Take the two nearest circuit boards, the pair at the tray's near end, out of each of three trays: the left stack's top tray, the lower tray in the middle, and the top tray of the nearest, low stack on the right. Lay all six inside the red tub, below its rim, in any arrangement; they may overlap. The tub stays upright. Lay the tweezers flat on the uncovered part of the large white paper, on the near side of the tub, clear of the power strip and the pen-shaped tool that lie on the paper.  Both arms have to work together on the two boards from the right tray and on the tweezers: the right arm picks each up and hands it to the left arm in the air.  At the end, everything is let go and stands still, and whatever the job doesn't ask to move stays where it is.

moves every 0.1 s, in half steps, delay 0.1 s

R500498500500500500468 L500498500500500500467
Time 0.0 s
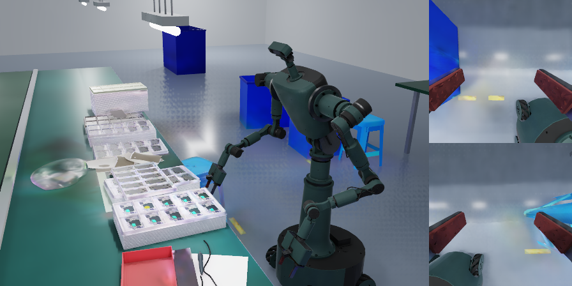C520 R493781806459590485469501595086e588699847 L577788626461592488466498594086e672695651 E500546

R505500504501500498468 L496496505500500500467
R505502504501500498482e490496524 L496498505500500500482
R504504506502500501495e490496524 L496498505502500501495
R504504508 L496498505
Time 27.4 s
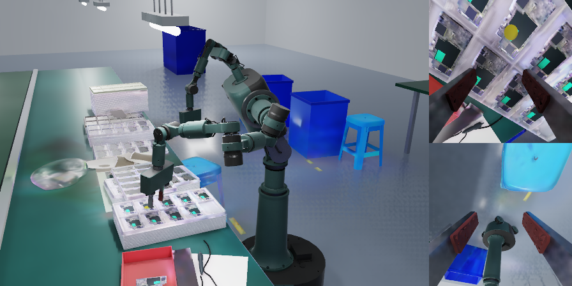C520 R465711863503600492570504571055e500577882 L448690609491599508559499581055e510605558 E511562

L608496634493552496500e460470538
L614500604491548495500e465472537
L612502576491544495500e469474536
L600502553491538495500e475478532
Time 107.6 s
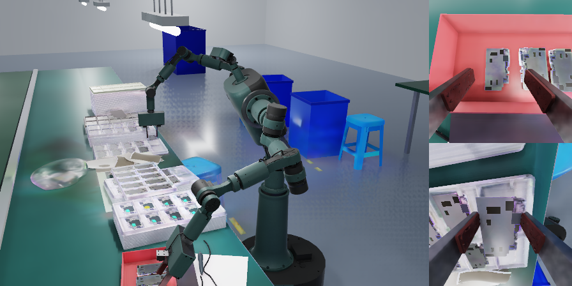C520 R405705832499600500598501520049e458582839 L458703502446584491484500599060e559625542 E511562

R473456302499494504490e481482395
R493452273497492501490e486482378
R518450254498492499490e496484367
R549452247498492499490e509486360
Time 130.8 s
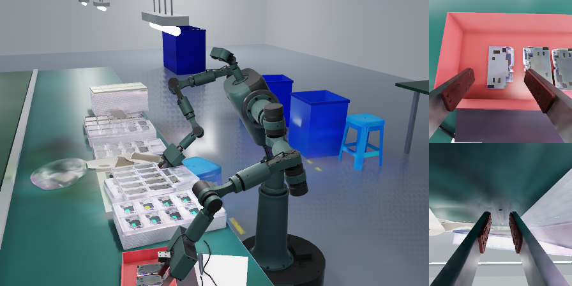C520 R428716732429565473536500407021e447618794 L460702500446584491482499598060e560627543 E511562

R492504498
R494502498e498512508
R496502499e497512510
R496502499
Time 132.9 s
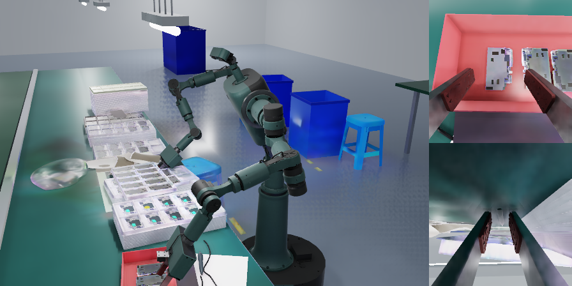C520 R424717730429565473535499406006e447620796 L459702500446584491483499599060e559627543 E511562

R499500502500500500494
hold
hold
hold
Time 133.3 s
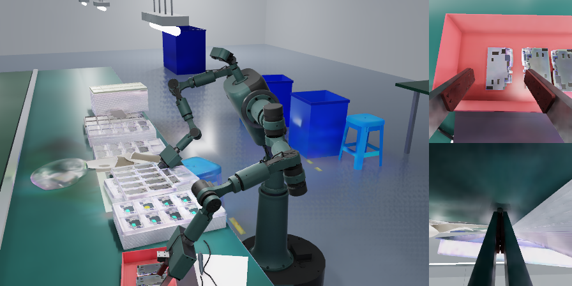C520 R424717730429565472536499407000e447619796 L459702500446584491483499599060e559627543 E511562

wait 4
R500502500
R499502497501500496500
R502502501502500494500
R508502502502500494500
R506502502
R504502501
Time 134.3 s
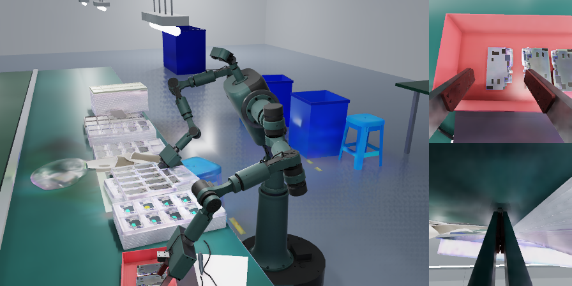C520 R424717730431567473535499406000e447618797 L459702500446584491483499598060e559627543 E511562

R508502502501500496500
R508502502
R506502502
R506500502501500496500
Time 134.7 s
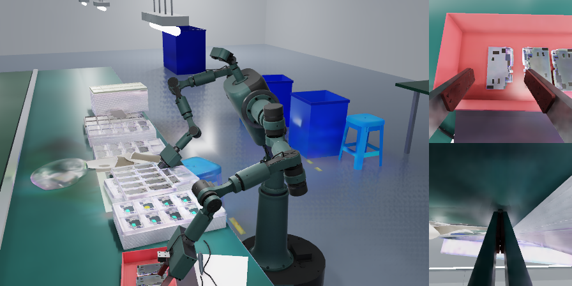C520 R425717731432568474535499406000e447618797 L459702500446584491483499598060e560627543 E511562

R506500502
R504502501
R504502501
R506500502
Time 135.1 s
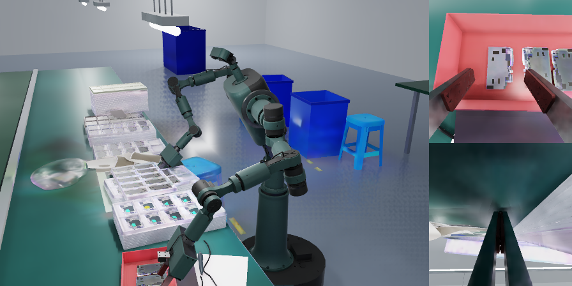C520 R426717731433570474535499406000e447617797 L459702500446584491483499598060e560627543 E511562

R506502502
R504500501
R504500501501500498500
R504500501
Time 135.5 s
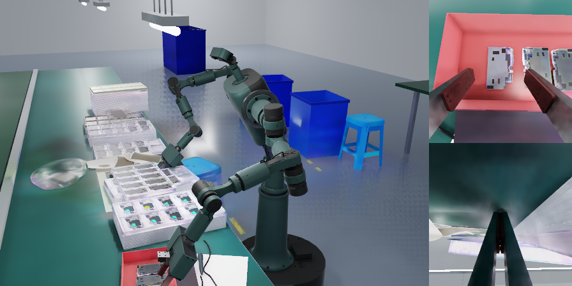C520 R427717732434570474535499406000e447617797 L459702500446584491483499598060e560627543 E511562

R504500501
R504500501
hold
hold
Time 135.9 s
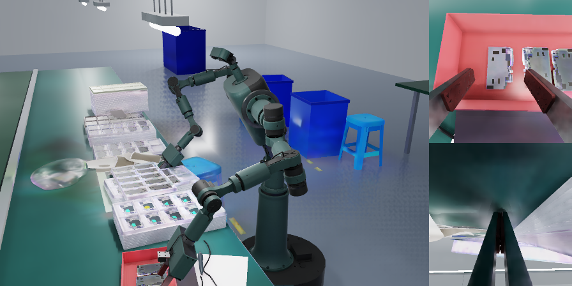C520 R428717732434571474535499407000e447617797 L459702500446584491483499598060e560627543 E511562

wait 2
R501498498501500498517
R501498498501500498517
R500500500500500500509
hold
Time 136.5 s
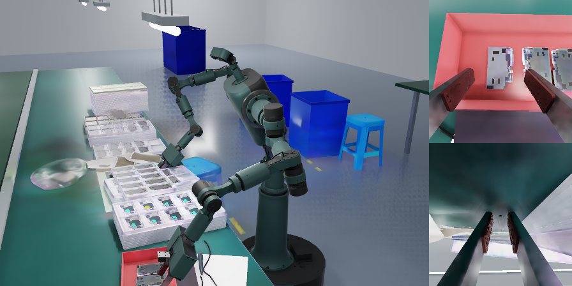C520 R429717732435571474535499406017e447617797 L459702500446584491483499598060e560627543 E511562

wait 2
R496496499499500502500
R492494498
R492498498499500504500
R492500498
R495500496
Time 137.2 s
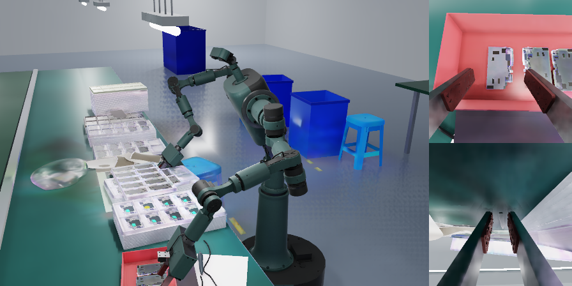C520 R427717732433570474535499406017e447617797 L459702500446584491483499598060e560627543 E511562

R495500496
R495500496
R497500497
R497500497
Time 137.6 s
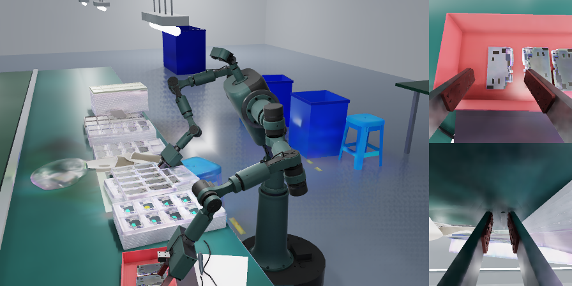C520 R426717732433570475535500406017e447617797 L459702500446584491483499598060e560627543 E511562

R497500497499500502500
hold
R499502497
R494502498
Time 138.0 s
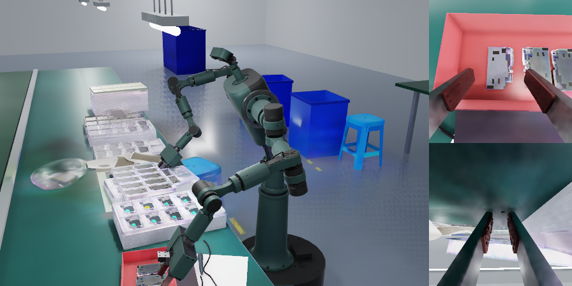C520 R425717732433569475535500406017e447617797 L459702500446584491483499598060e560627543 E511562

R495500496
R497500497
hold
R501504498
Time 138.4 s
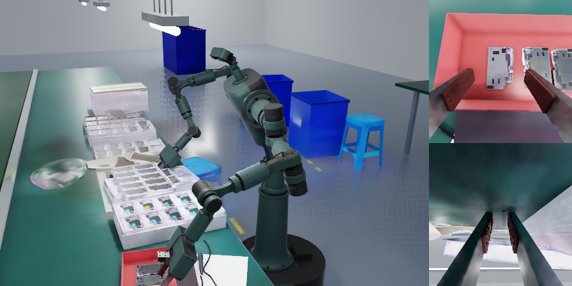C520 R424717732432569475535500406017e447617797 L459702500446584491483499598060e560627543 E511562

R501504498
R498502499
hold
hold
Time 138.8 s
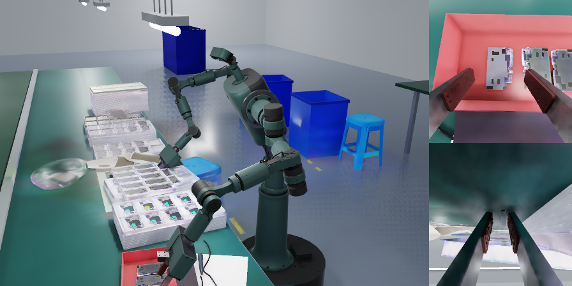C520 R424717731432569474535499406018e447618797 L459702500446584491483499599060e559627543 E511562

hold
hold
R501502498500500500483
R500502500500500500483
R501502503500500500495
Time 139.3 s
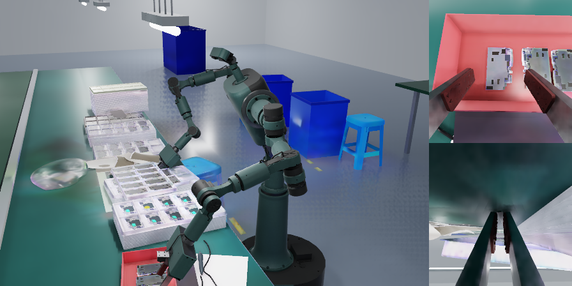C520 R424717731432569475535500406006e447618797 L459702500446584491483499599060e559627543 E511562

R502500501500500500495
R500500500500500500495
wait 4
R506498502
R510496503
R515498507
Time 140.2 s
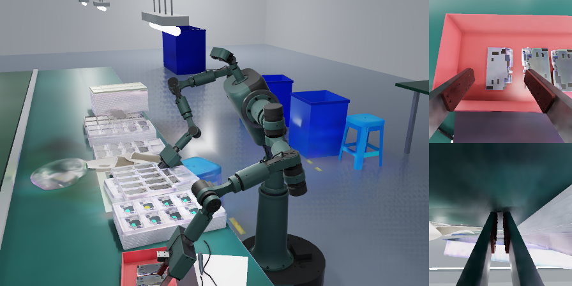C520 R425717732432569474535499406006e447618797 L459702500446584491483499599060e559627543 E511562

R520500509
R517498507
R515500507
R515500507
